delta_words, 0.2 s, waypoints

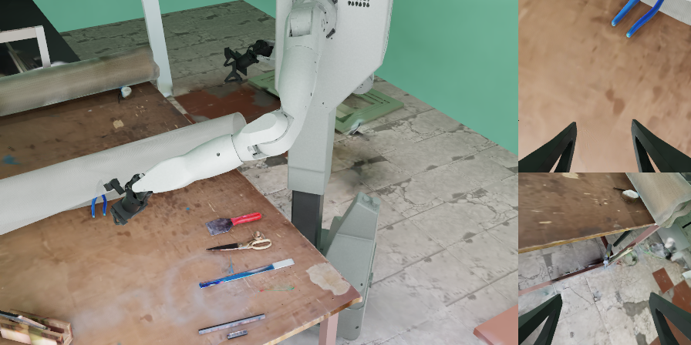R -145 1090 2382, -77 60 21, -6 -40 92, 89. L -449 1196 1486, -45 83 33, 58 -1 82, 54. Base. Camera 1297, 0 56 83, 100 0 0

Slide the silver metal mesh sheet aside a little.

R right 0 L left 9 up 1 away 10 cw 4 open 4 B500500500
